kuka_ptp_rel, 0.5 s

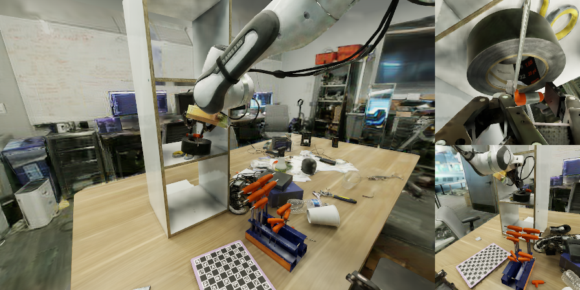R joints 1 25 0 -101 -8 163 41, 798 20 410, 59 -4 -81, 45 85 29, 36. Camera 165 367 564, 78 -56 -28, -59 -81 -1

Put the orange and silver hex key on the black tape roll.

PTP_REL {A1 3.82, A2 -9.73, A3 -1.28, A4 -10.34, A5 -5.54, A6 0.34, A7 7.45}
GRIP(79.8)
